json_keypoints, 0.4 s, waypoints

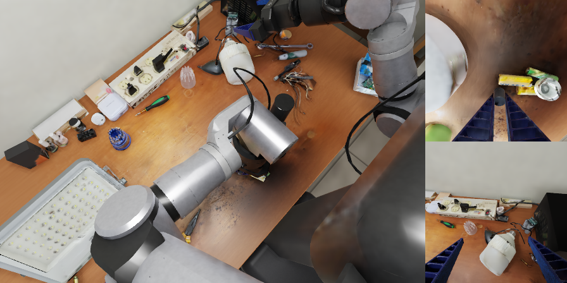R 444 -203 244, 81 16 -56, 18 -98 -2, 103. L 219 36 17, 0 0 -100, -94 -35 0, 17. Camera 154 213 720, 24 -25 -94, -71 -70 0
{"right": {"points": [346.4, -221.9, 310.9, 433.2, -142.1, 245.3, 455.1, -263.5, 242.6]}, "left": {"points": [219.1, 35.9, 137.3, 201.6, 29.4, 17.3, 236.3, 42.1, 17.2]}}

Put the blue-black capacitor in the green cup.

{"left": {"points": [234.5, 57.7, 185.4, 217.9, 55.5, 65.6, 244.0, 70.6, 65.5]}}
